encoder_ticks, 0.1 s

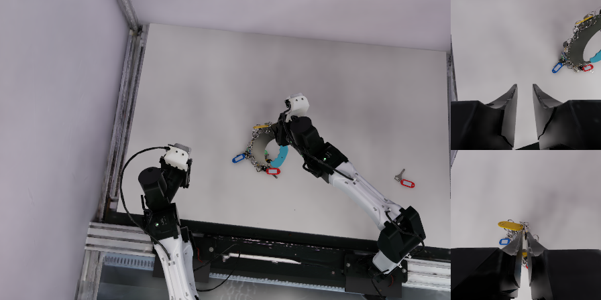R joints 44 107 87 -14 7 23, 386 61 185, 67 49 -55, 42 -87 -25, 1. L joints 21 39 45 -37 32 17, 242 315 232, 87 -24 -43, -26 -97 2, 19. Camera 11 173 1369, 23 3 -97, 11 -99 0
2549,3267,3039,1885,2133,2308,1,2288,2495,2560,1623,2417,2245,19

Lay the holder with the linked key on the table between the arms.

2528,3291,3047,1896,2116,2328,0,2288,2495,2560,1623,2417,2245,20
